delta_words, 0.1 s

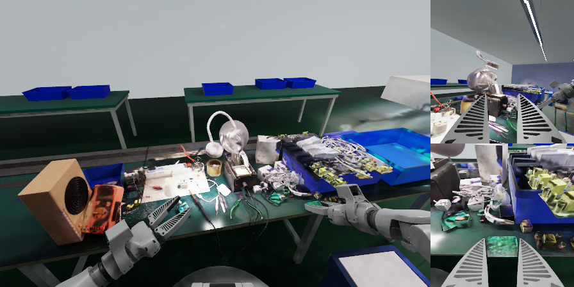R 418 591 496, -15 65 75, 98 0 20, 65. L -109 462 389, 70 -18 69, 69 -9 -72, 60. Base. Camera 614, 0 50 86, 100 0 0

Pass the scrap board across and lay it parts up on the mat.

R left 1 up 15 near 2 tipaway 2 close 6 L right 0 open 1 B500500500
